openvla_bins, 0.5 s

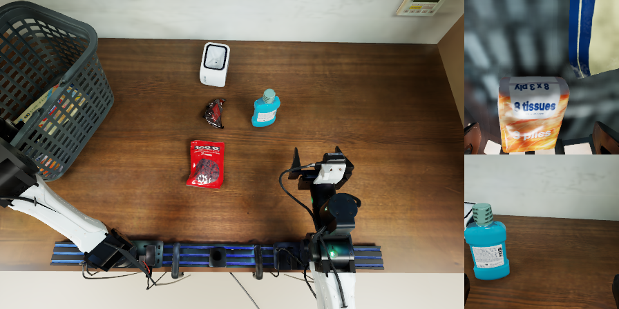R 212 -7 716, 0 -90 45, 100 -1 -2, 96. L -551 2 809, 15 46 88, 59 -75 29, 77. Camera 843, 1 -37 -93

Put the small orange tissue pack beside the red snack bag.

128 128 128 128 128 128 254 129 136 142 129 128 130 203
